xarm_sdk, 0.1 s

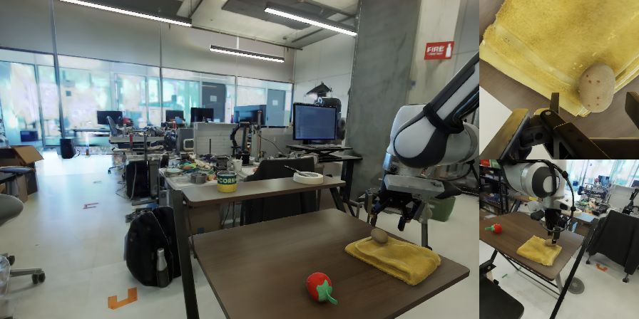R 662 -135 70, 12 -4 -99, 61 79 4, 69. Camera 254 519 366, 90 -40 -17, -40 -92 3
arm.set_servo_cartesian([662.5, -135.2, 70.1, 177.6, 6.9, 142.3])
arm.set_gripper_position(654)

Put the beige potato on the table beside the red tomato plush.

arm.set_servo_cartesian([660.9, -131.0, 72.1, 177.0, 5.1, 141.1])
arm.set_gripper_position(657)
